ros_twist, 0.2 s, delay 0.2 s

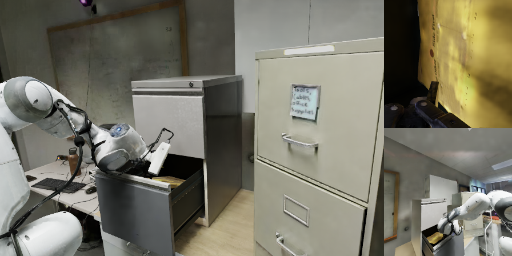R 618 171 268, 62 11 -77, -77 -4 -63, 88. Camera -174 -560 735, 81 54 -23, 55 -83 -5

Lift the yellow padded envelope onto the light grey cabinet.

twist: {linear: {x: 0.011, y: 0.001, z: 0.034}, angular: {x: -0.09, y: -0.08, z: -0.08}}
gripper: {position: 0.060}
